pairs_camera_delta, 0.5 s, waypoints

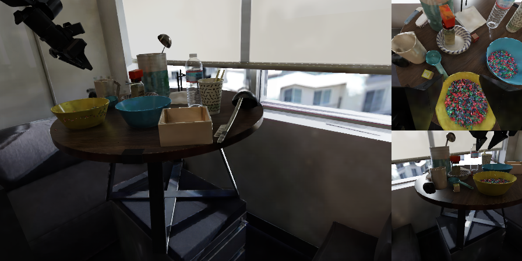R -364 -210 760, 47 56 68, 70 22 -67, 57. Camera 253, -5 -93 -38

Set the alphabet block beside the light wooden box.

position x=-59 y=+51 z=+133 rotation rx=-6.7 ry=+6.0 rz=+9.9 grip=-6
